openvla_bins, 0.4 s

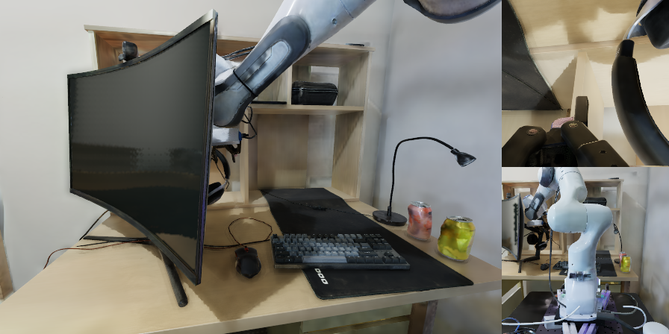R -91 -25 712, 10 69 72, -100 6 8, 60. Camera 367, 1 -98 -18

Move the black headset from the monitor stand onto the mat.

131 152 154 132 134 116 173
